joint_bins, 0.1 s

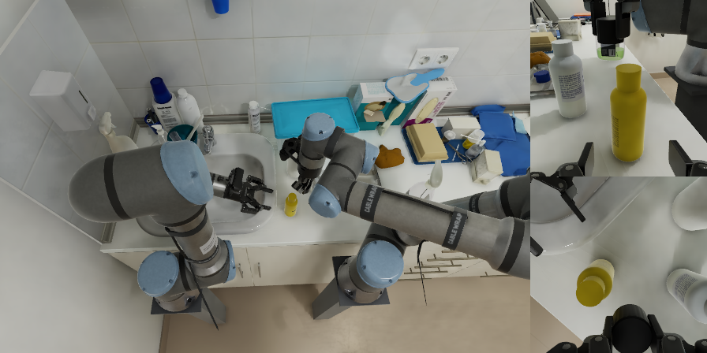R joints -33 -65 -132 -73 90 11, 274 -133 166, 0 0 -100, 70 -71 0, 33. L joints -78 -96 -147 -72 29 138, 274 -14 81, -16 -93 -34, -99 17 0, 67. Camera -195 12 1015, 52 -1 -85, -4 -100 -1

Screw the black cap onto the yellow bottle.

129 127 128 128 128 129 0 128 128 128 128 128 128 197
